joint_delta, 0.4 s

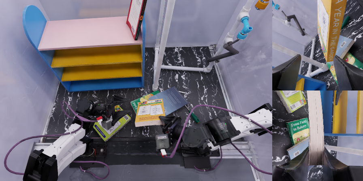R joints 106 44 55 -44 40 -38, 65 -71 286, 44 80 -41, 61 7 79, 22. L joints -23 47 14 42 70 45, 159 76 234, -5 -100 6, -58 -2 -81, 62. Camera -181 18 963, 51 2 -86, 0 -100 -3

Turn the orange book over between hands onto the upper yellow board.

R499499498508528500478 L502504492492488514501
